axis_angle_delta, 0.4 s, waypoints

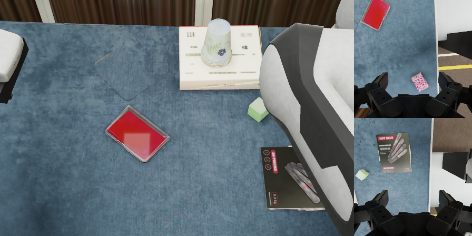R 332 -247 305, 0 2 -100, -100 1 0, 85. L 346 251 297, 4 0 -100, -99 9 -4, 85. Camera -40 -57 911, 55 3 -84, 5 -100 0

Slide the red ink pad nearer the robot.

left position: 8.0 -6.0 -9.8; rotation: 0.02 0.05 -1.00 31.3
